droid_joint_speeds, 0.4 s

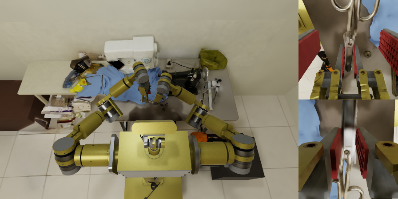R joints -45 112 -147 81 32 -110 -5, 438 -25 125, 4 16 -99, -97 23 0, 16. L joints -146 -114 141 -71 -40 114 -147, 450 28 181, -2 -14 -99, 97 -23 1, 63. Camera -168 13 1335, 46 0 -89, -1 -100 -1

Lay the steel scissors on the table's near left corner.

[0.02, -0.02, -0.03, 0.00, 0.03, 0.02, 0.02, 1.00, 0.00, -0.01, 0.00, 0.01, 0.00, 0.00, 0.00, 0.26]
